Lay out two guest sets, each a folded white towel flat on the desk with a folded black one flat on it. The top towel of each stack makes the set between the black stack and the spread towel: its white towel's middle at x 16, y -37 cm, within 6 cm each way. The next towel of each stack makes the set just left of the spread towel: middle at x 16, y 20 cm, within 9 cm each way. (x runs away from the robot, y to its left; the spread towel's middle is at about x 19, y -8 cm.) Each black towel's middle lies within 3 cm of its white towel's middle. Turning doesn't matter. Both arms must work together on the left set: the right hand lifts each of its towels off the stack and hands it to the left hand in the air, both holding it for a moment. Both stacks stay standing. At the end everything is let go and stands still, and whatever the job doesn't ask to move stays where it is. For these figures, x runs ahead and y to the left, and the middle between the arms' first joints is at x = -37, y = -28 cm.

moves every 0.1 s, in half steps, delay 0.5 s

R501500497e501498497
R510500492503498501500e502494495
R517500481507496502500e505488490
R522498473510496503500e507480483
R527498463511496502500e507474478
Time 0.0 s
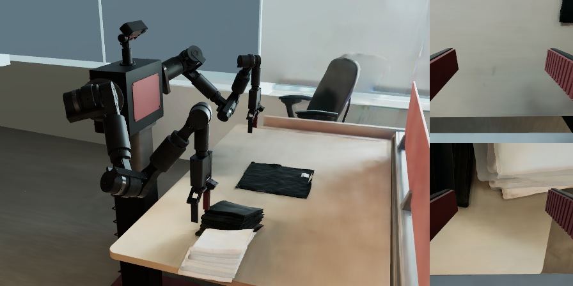C520 R488691580497600498462497407087e437657573 L547690801496600498467497406087e521662839

R532496454515494501500e508468476
R536494447517494500500e509462471
R536492440518496498500e510458469
R536492436518496496500e508454469
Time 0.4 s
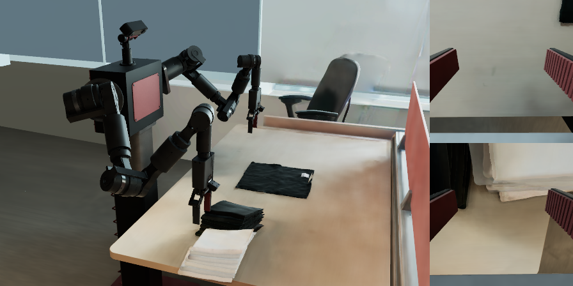C520 R491691575496600502465501406087e438653570 L547690801496600498467497406087e521662839

R535490432519496495500e508450469
R533488431521498493500e508446469
R530484430519500489500e506448470
R528484430519502487500e502448471
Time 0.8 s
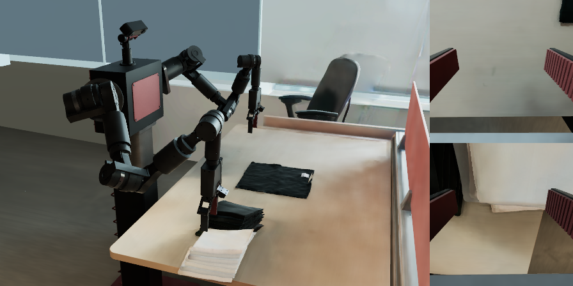C520 R497690565495599513470511405087e439647565 L547690801496600498467497406087e521662839

R525484434518504485500e503448473
R521484439515502484500e500450477
R516484445514502485500e501452478
R514486450512504485500e500456483
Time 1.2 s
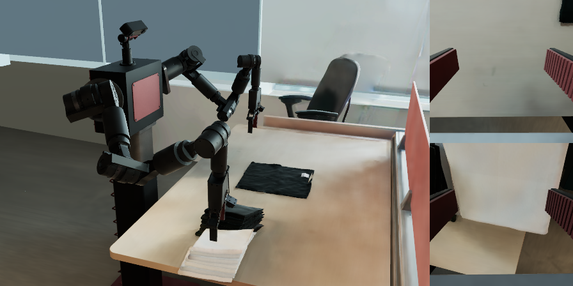C520 R504688551500596526475526407087e440637559 L547690801496600498467497406087e521662839

R510488458510504488500e499462485
R507490466507504489500e500468489
R506492476504504492500e499480492
R504496488502502495500e501486496
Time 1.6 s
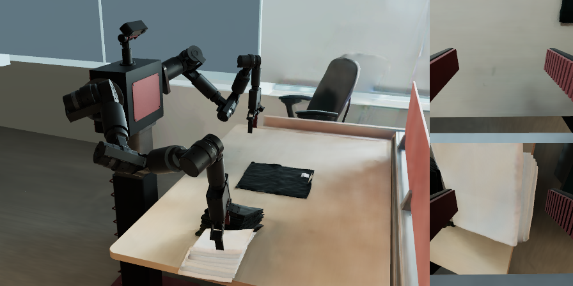C520 R508685538511592537479539410087e440627554 L547690801496600498467497406087e521662839

R502500495e501492497
hold
hold
hold
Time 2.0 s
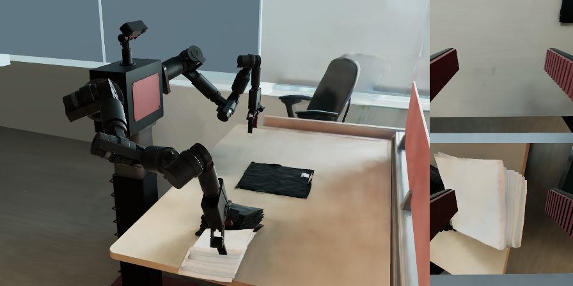C520 R510682531519589542480545413087e440621551 L547690801496600499467497406087e521662839

hold
R495508508501500502480
R489514517501500502480
R486518520501500502485
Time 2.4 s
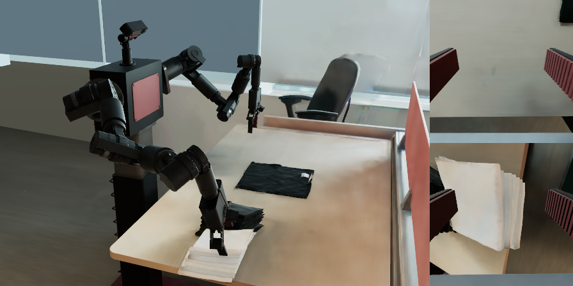C520 R510682530520588542480546413087e440621551 L547690801496600499467497406087e521662839

R486520520
R490514512501498502505
R490514512501498502484
R489516517501500502483
R486520520501500502487
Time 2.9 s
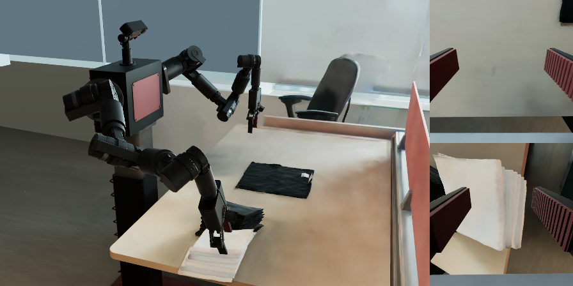C520 R508684533519589542479546413062e438624551 L547690801496600499467497406087e521662839

R484520521
R490512512
R491514512501498502487
R488518515501500504487
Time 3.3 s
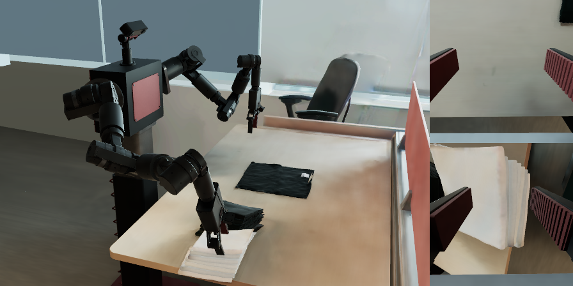C520 R506687536518589542479546413046e436629551 L547690801496600499467497406087e521662839

R488520519501500502490
R490514514
R495514508
R498518505
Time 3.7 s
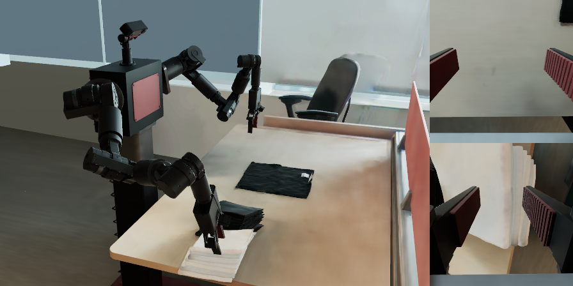C520 R504690539517589543479546413043e433635552 L547690801496600499467497406087e521662839

R499518504
R499518503
R499512498501500502493
R497506492501500502493
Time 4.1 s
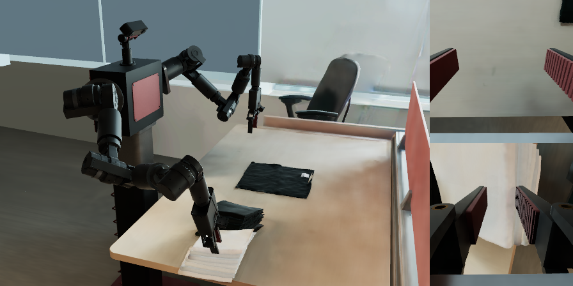C520 R501693541516589543479546414031e431638553 L547690801496600499467497406087e521662839

R498506490500500500485
R498506490500500500491
R498508490500500500488
R497508491500500500494
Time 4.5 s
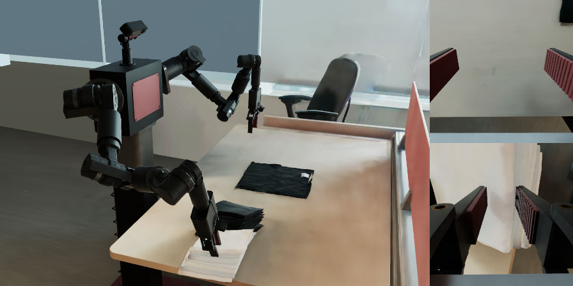C520 R501696542516589544479546414027e431640554 L547690801496600499467497406087e521662839

R498506494500500500488
R499502498500500500491
R500500500500500500492
R500500500498502501492
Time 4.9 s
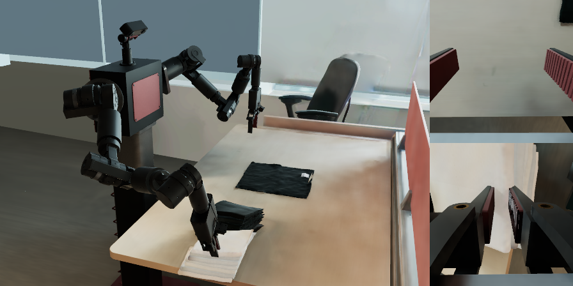C520 R501697540516588544479546414013e431639553 L547690801496600499467497406087e521662839

R500500500500502500492
R500490500
R500476500
R500472500
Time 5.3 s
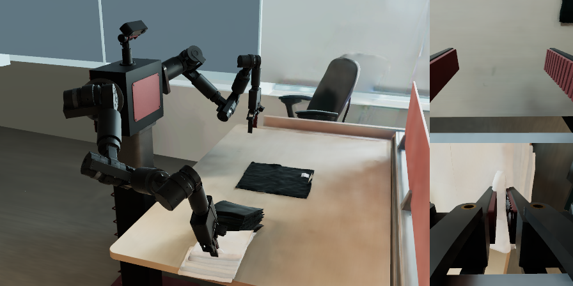C520 R501698540516588544480547414009e431639553 L547690801496600499467497406087e521662839

R502470499
R502470499
R502468499
R502468499
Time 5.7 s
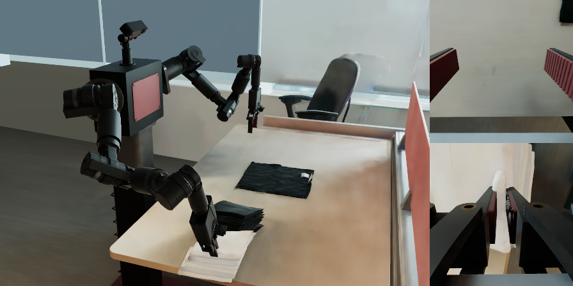C520 R500696539516589544479546414009e431638553 L547690801496600499467497406087e521662839

R500482500
R500494500
hold
hold
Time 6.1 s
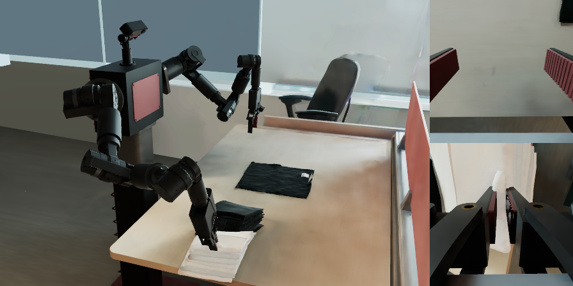C520 R500690539516589544478546414009e432636552 L547690801496600499467497406087e521662839

hold
R508486510e510494503
R526452537503498501492e529484509
R548408570504498501492e553468517
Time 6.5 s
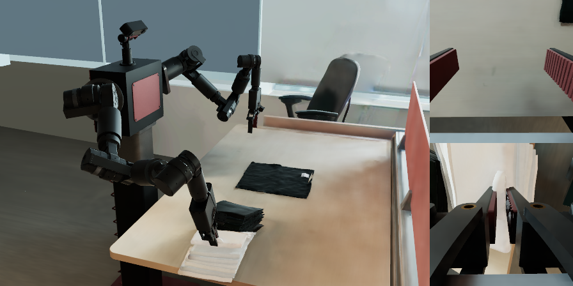C520 R501688539516589544479546414009e432635552 L547690801496600499467497406087e521662839

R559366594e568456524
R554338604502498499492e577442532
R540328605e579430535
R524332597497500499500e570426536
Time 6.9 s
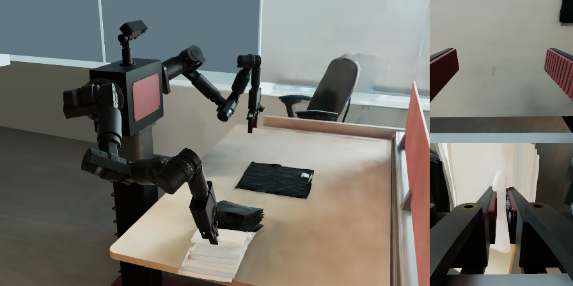C520 R502684542516588544478547414009e435632553 L547690801496600499467497406087e521662839

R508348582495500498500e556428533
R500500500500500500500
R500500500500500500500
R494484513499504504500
